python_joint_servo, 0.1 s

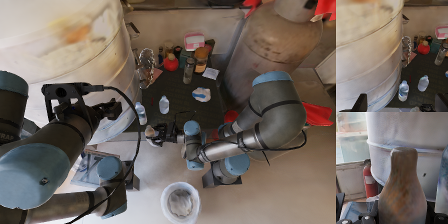R joints -2 -87 -145 -142 -78 185, 206 129 637, 25 94 -22, 96 -27 -4, 56. L joints -170 -52 -76 -135 140 -79, 85 225 1171, 78 3 -62, 3 -100 -1, 88. Camera -193 40 1600, 48 -2 -87, -4 -100 0
right.servo_j([-0.042, -1.519, -2.537, -2.476, -1.370, 3.235])
right.gripper.move(0.056)
left.servo_j([-2.969, -0.905, -1.320, -2.355, 2.436, -1.379])
left.gripper.move(0.088)

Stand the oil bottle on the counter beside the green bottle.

right.servo_j([-0.273, -1.591, -2.518, -2.420, -1.521, 3.174])
right.gripper.move(0.016)
